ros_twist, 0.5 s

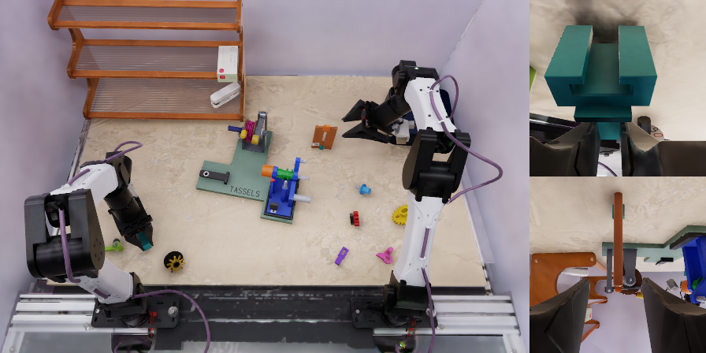R 475 -231 108, 5 49 -87, -100 9 0, 49. L 169 307 28, -17 -9 -98, 52 -86 -1, 18. Camera -154 12 966, 48 -1 -88, 0 -100 1

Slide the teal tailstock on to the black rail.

right_twist: {linear: {x: 0.000, y: 0.000, z: 0.000}, angular: {x: 0.00, y: 0.00, z: 0.00}}
right_gripper: {position: 0.049}
left_twist: {linear: {x: 0.114, y: -0.031, z: 0.027}, angular: {x: 0.01, y: -0.06, z: 0.11}}
left_gripper: {position: 0.000}
